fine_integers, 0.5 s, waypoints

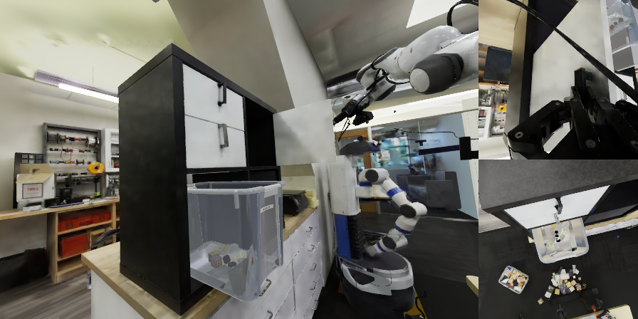R 483 -514 592, 73 39 -56, -47 88 1, 15. Camera 382 513 379, 56 -82 7, -82 -57 -6
48342,-51441,59204,-5251,21139,2875,1516

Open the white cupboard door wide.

48367,-51359,59304,-5496,21086,2991,20
